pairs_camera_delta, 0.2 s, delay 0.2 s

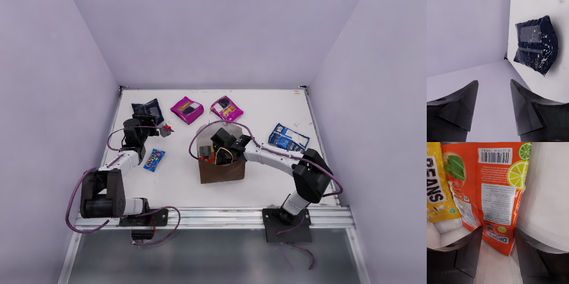R 73 47 968, -20 10 97, -10 -99 8, 52. L -324 -116 970, 9 -65 75, -4 75 66, 55. Camera 969, 1 -49 -87

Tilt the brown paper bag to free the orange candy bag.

R: position x=+3 y=+3 z=-3 rotation rx=-4.0 ry=+0.5 rz=-2.2 grip=-25 | L: position x=+0 y=+0 z=+0 rotation rx=+0.0 ry=+0.0 rz=+0.1 grip=+1
